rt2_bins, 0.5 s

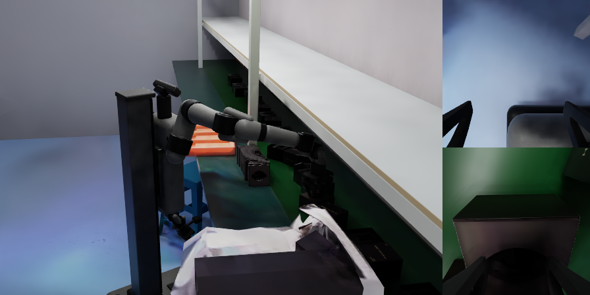R 368 -564 69, 2 -1 -100, 100 2 2, 53. L 278 216 -494, 53 0 -85, 0 -100 0, 89. Base. Camera -816 -1686 840, 52 78 -34, 83 -56 0

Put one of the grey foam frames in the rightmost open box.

0 125 128 133 128 132 130 125 128 128 128 128 128 128 3 128 128 128
